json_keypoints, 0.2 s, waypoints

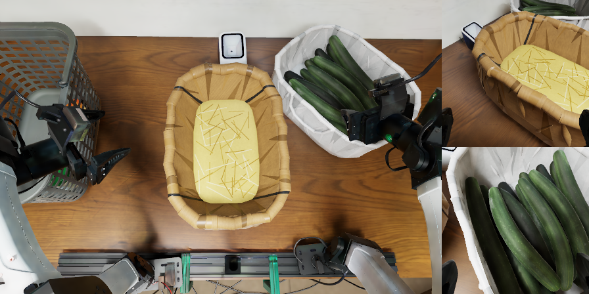R 326 -303 243, 78 11 -62, 23 -97 11, 83. L 281 245 306, 49 -77 -41, -84 -54 1, 94. Camera 67 56 789, 33 -4 -94, -9 -100 2
{"right": {"points": [232.9, -316.2, 316.9, 314.5, -252.7, 237.1, 338.2, -352.6, 248.7]}, "left": {"points": [222.5, 337.7, 356.2, 232.6, 214.6, 306.9, 329.1, 276.2, 306.0]}}

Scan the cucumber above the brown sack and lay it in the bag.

{"right": {"points": [139.4, -248.9, 320.8, 244.7, -188.3, 266.5, 248.2, -303.4, 266.8]}, "left": {"points": [223.1, 337.1, 357.3, 232.8, 214.6, 306.4, 329.6, 275.9, 306.4]}}
